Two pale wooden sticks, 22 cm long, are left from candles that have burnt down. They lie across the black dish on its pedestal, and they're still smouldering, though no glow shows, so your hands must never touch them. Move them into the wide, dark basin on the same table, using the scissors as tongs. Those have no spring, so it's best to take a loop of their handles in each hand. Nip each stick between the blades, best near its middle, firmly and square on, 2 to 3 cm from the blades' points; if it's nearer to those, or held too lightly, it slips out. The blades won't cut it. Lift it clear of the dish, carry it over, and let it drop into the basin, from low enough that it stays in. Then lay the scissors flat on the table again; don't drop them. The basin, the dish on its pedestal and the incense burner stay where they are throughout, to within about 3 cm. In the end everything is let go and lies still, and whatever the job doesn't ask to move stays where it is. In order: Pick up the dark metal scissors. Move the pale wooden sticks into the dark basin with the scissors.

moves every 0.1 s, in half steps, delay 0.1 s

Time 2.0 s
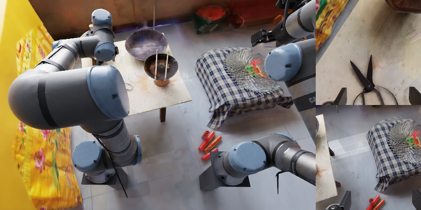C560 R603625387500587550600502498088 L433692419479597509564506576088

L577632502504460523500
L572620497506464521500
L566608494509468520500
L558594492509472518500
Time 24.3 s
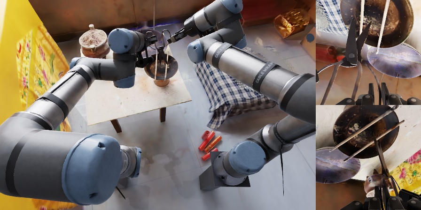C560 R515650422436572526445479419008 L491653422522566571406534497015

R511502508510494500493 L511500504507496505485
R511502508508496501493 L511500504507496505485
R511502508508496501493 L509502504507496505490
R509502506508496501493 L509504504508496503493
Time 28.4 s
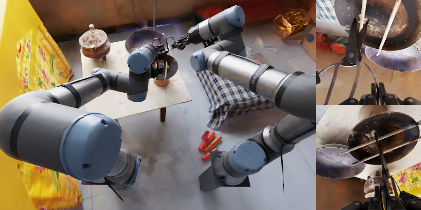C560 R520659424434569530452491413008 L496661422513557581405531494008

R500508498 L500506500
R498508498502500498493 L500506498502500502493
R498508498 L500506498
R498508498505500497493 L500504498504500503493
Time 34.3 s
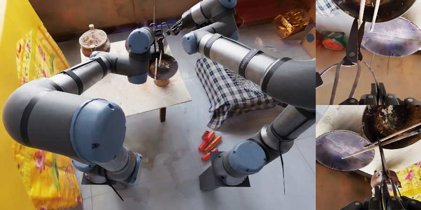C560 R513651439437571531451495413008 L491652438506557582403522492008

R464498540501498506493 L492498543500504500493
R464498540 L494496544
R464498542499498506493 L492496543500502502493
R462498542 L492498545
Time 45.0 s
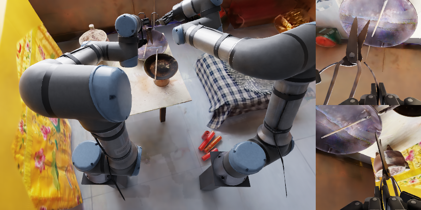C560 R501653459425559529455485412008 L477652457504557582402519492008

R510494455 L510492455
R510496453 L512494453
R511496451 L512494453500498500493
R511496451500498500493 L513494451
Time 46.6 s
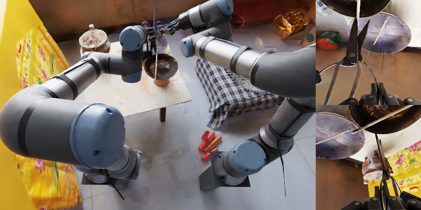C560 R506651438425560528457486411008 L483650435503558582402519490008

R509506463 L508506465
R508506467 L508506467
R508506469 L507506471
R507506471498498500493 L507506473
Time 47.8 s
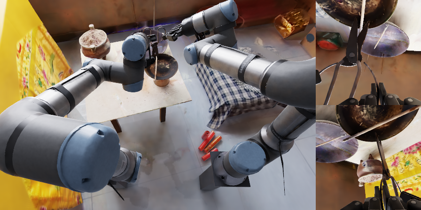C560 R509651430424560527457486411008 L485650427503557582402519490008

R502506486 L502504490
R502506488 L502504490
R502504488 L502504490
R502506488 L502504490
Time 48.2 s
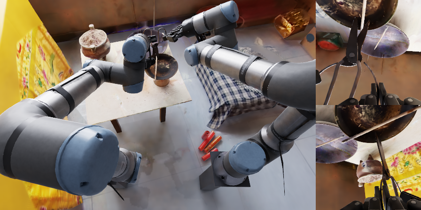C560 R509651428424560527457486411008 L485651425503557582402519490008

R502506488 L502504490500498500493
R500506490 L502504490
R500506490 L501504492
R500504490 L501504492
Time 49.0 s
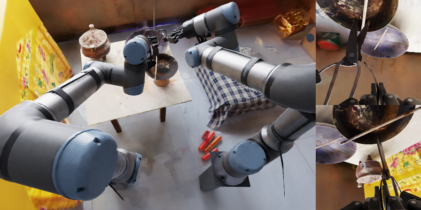C560 R509652427424560527457486411008 L486651423502557582402519489008

R499504494 L501504496
R499504496 L498504498
R499504496 L498504498
R498504498
R498504498
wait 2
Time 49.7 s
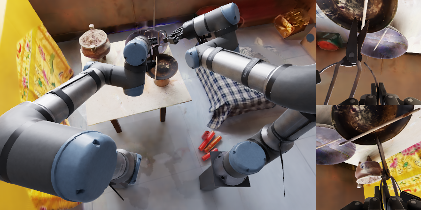C560 R509652426424560527457486411008 L486651423502557582402519489008

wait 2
R500508502500498500493 L500506502500498500493
R499514504500496498493 L502514502
R499522506 L501520504500496500493
R499524506 L501524504
R499524508500496498493 L501522504502496500493
R499522506 L502520502
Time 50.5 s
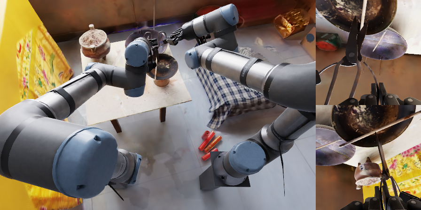C560 R509654426424560526459486410008 L486653423501557582403519488008

R499522504 L502520502
R501520504 L502518500
R502518502 L502518500
R502518502 L502516500
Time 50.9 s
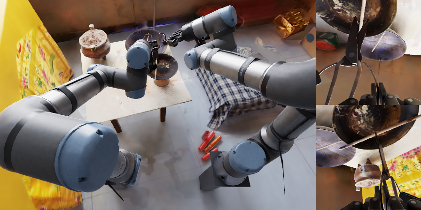C560 R509657426424561525460487410008 L486656423500557582403519487008

R502516502 L502514500
R502514500 L502512500
R502514500502500498493 L502512498
R502512500 L502510498
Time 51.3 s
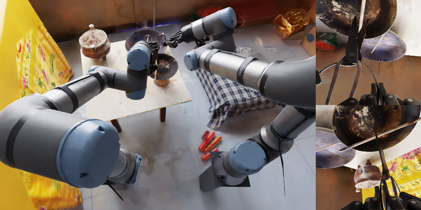C560 R509658426424561525460487409008 L486658423500557582403519487008

R502512502 L502510498500500502493
R500512502 L502510500
R500512502 L502510500
R502510502 L502508500
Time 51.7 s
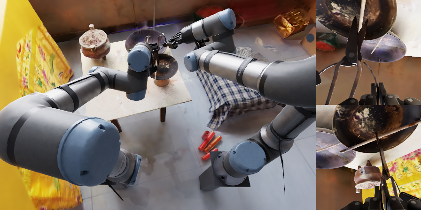C560 R509660426425561525460488409008 L486659423499557582403518487008

R502510502 L502508500
R502510502 L500508500
R502508502 L500508500
R500508500 L502508498
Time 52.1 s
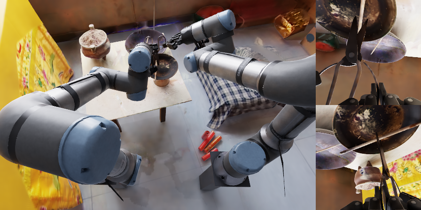C560 R509661426425561525460488409008 L486660423499557582402518487008

R500510500 L502508498502500502493
R500510500502500498493 L502508498
R500508500 L502506498
R500506500 L502504498
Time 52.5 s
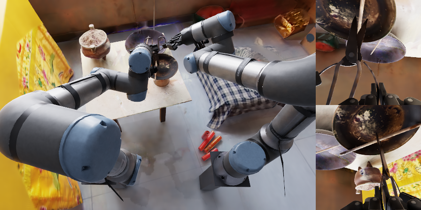C560 R509661426425561525460488409008 L486661423499557582402517487008

R500504502
hold
hold
hold
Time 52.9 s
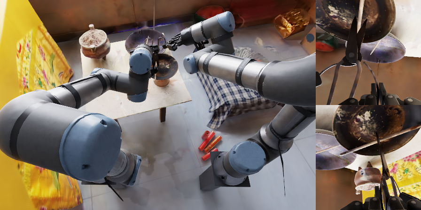C560 R509662426425561526460489409008 L486661423499556583402517487008

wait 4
R500498500501500496493 L502498500501500504493
R498498500499500494493 L502496500501500506493
R496498499499500492493 L504496503501500508493
R492496497499500492493 L508496503501500508493
R491496496501500494493 L509496504
R489498496 L511498504
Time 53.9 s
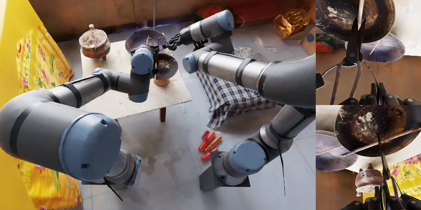C560 R509662427427563526459491409008 L487661423497556583402514487008

R487498494 L511498504
R487496494 L511498504
R487490492 L512490502
R487482492 L512484502
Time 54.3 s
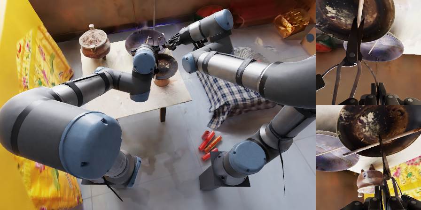C560 R509662427428564527458492410008 L487661423495556583402512486008

R487470492 L512472502
R485460491 L510460502
R485460491 L510462502
R485456491 L510458500
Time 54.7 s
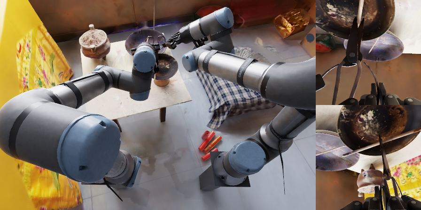C560 R509659427429565527458492410008 L487658423495556582402512486008

R485452491 L510454500
R485448491 L510450500
R487454492 L512456502
R487464492 L512466502
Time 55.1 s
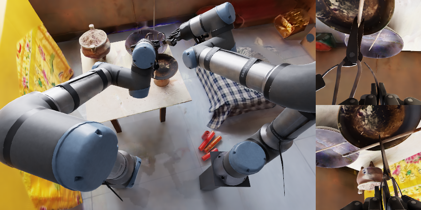C560 R509654427429565527458492410008 L487653423495556583402512486008

R487476492 L512478502
R487484492 L512486502
R487490492 L512492502
R487492492 L512494500
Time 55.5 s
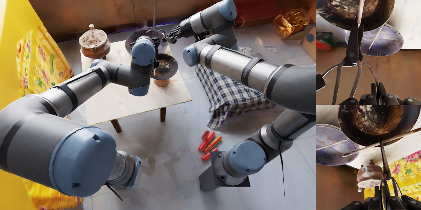C560 R508652427429565527458492410008 L487651423495556583402512486008

R487492492 L512494500
R487492492 L512496500
R487492492 L512496500
R487494492 L512496500
R487494492 L512496500
R487494492 L512496500
R487494492 L512496500
R487494492 L512496500
R487494492 L512496500
R484494501 L508496512
R479494513 L504496523
R475494524 L500496535
R472494532498500502493 L497498542
R469494535 L494498548500504498493
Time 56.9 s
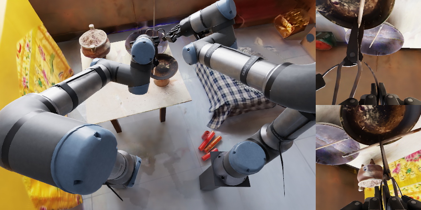C560 R508652430429564527458492410008 L486650426495556583402512486008

R469496537 L494498548
R471496537 L495498548
R472494532 L497498542
R472494534 L496498544
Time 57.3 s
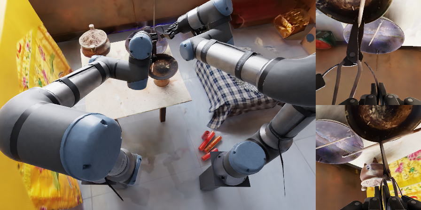C560 R506652435429565528457491410008 L484651431496556583402512487008

R470496533 L496498544500504500493
R469496535500500502493 L496498546
R471496537 L495498548
R471494537 L495498548
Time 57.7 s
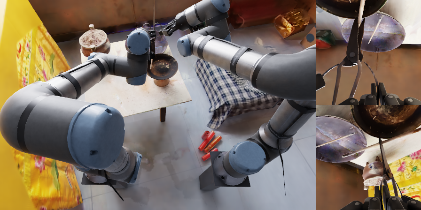C560 R504652439429565528457491410008 L483651436496556583402512487008

R469494539 L495498548
R469496539 L493498550
R472496534 L496498544500504498493
R472496534 L497498542
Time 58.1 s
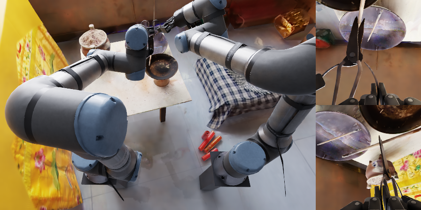C560 R503652445429565529456492411008 L481650441496556583401512487008

R470496533499500504493 L494498544
R469496535 L494498546500504500493
R469494537 L494498548
R469494537 L494496548
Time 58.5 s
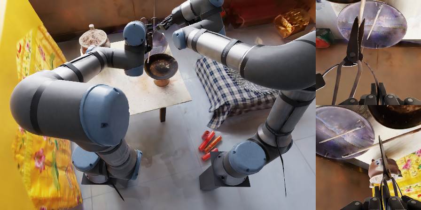C560 R501652450429564529455491411008 L479651447497556583401512488008

R469494537 L494498548500506498493
R469494537 L494498548
R470496533 L495498542
R470496533 L495498542
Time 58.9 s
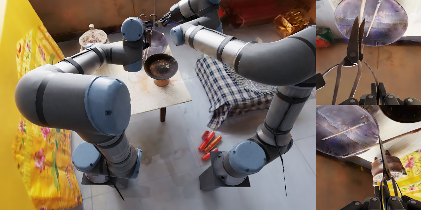C560 R499652456429564530455491411008 L477650453497556583401512489008

R472496534 L497498542
R471496536500500502492 L496500544
R469496535 L494500546
R469496537 L494500548500504500493
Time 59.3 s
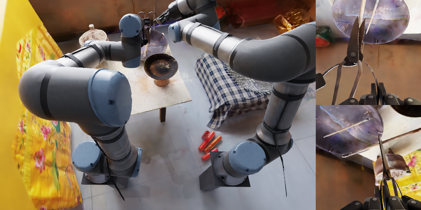C560 R497652461429564530455491411008 L475650458498556583401512489008

R467496537 L494500548
R469498539 L494500548
R470498533 L495500542
R470502531 L495506542
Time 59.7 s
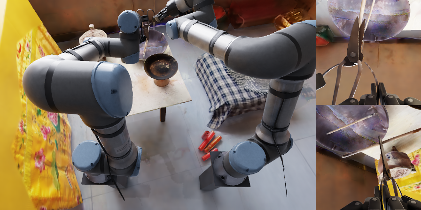C560 R495652466430564531454491412008 L473650463498556583401511490008

R470506531 L495510542500504500493
R470510531500500502493 L495514542
R470512533 L494516544500506500493
R470514533 L494518544
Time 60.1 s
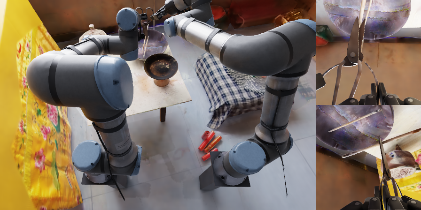C560 R494653471430564531453491412008 L472652468498556583401511490008

R469514535 L496518544
R471514536 L496518544
R472512530 L497516538
R475516526 L500520535
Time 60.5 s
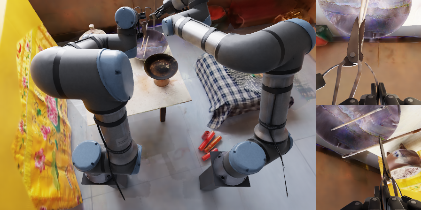C560 R492656476430564531453491412008 L470654474499556583401511491008

R476522522 L501526531
R476528520 L501532529
R474532518499498504493 L501536529
R476534518 L501538529
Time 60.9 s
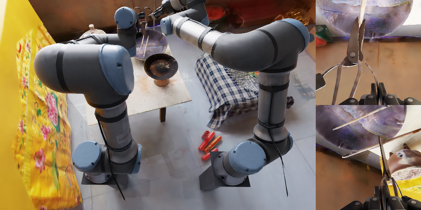C560 R491659480430564532453491412008 L469657477499556583401511491008

R476534518 L501538527
R474534518 L501538527500504498493
R477530514498498502493 L502534525
R477530512 L502536523
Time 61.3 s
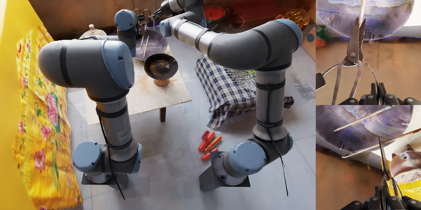C560 R490663482430564532452491412008 L468662480499556583401511492008

R478532510 L504538521
R480536511 L505540519
R480538511 L505542519
R480540511500500502493 L505544519
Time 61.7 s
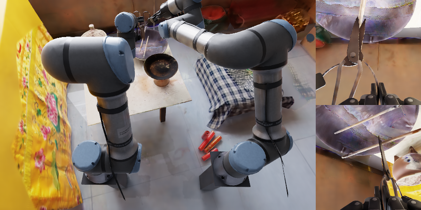C560 R489669485430564531452491413008 L467667483500556583401511492008

R480540511 L505544519
R480540511 L505544517
R480536509 L505540515
R480536509 L505540515500504500493
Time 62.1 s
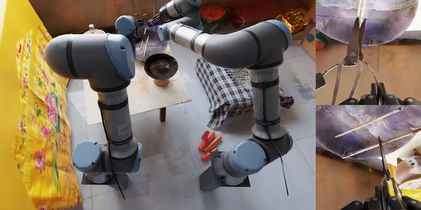C560 R488674487430564532452491413008 L466672485500556583401511492008

R480536509 L505540517
R480538509 L505542517
R480538509 L505544517
R480540509 L505544517
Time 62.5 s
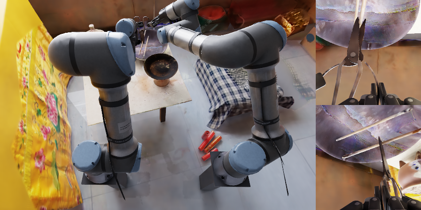C560 R487678489430564532451491413008 L465677486500557582401511492008

R480540511 L505544519
R480540511 L505546519
R480536509 L505540517
R489524504 L500530512501504496493
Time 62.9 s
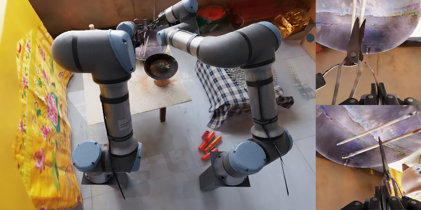C560 R487685491430564532451491413008 L464683489500557582401510493008

R498514502501498504493 L493518505
R500506498501498508493 L493510503501504492493
R502504498500498512492 L492508501500504490493
R505504497498498514493 L492508499500502488493
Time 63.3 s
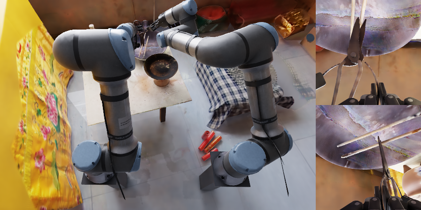C560 R486686491429563532452490413008 L464684489502556583401513494009

R504502499498498514492 L490506498500500486492
R504488499498500510492 L492492499500500490492
R502476498499500506492 L494480499
R500464498 L496468499
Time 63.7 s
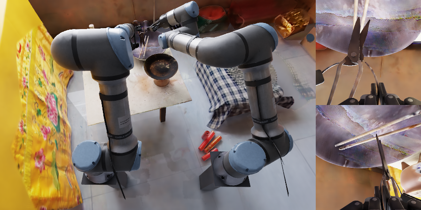C560 R487686491426559532453487413008 L464685489506556583402517495009

R500464498 L498468500
R500458498 L498460502
R500454500 L498456502
R500450500 L498452502
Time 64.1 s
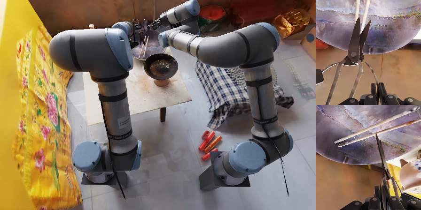C560 R487683491426559532453487413008 L463681489506556582402518495009

R500446500 L498448502
R500444500 L498446502
R500442498 L498446502
R500446498 L498450502
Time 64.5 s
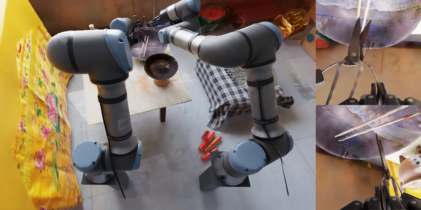C560 R487677491426559532453487413008 L463675489506556582402518495009

R500458498 L498462502
R500470498 L498474502
R500480498 L496482501
R500486500 L496490501
